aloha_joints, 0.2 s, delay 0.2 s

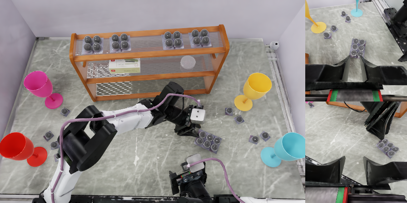R joints 89 60 17 -5 55 44, 129 -92 73, 83 37 -43, 39 -92 -3, 64. L joints -47 130 85 4 52 33, 276 -164 52, -26 -88 -39, -96 26 4, 35. Camera -4 -7 852, 44 1 -90, 2 -100 -1
[-0.818, 2.271, 1.475, 0.068, 0.909, 0.573, 0.39, 1.551, 1.039, 0.290, -0.089, 0.957, 0.776, 0.71]

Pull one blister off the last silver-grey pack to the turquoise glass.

[-0.826, 2.271, 1.480, 0.089, 0.970, 0.595, 0.39, 1.553, 1.039, 0.290, -0.091, 0.959, 0.781, 0.71]
